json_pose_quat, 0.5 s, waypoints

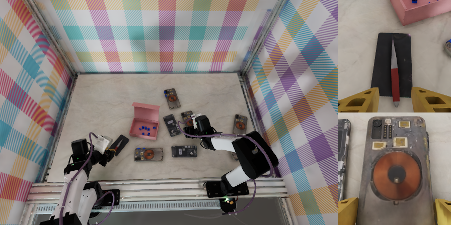R 330 -186 31, 66 18 -73, 24 -97 -3, 72. L 218 259 66, 58 -40 -71, -56 -83 1, 31. Camera -123 7 965, 51 -6 -86, -8 -100 2
{"right": {"position": [0.330, -0.186, 0.031], "rotation": [0.056, -0.925, -0.106, -0.362], "gripper": 0.072}, "left": {"position": [0.218, 0.259, 0.066], "rotation": [0.116, 0.886, -0.267, 0.362], "gripper": 0.031}}

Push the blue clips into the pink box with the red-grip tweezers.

{"right": {"position": [0.332, -0.195, 0.026], "rotation": [0.026, -0.927, -0.097, -0.361], "gripper": 0.055}, "left": {"gripper": 0.032}}
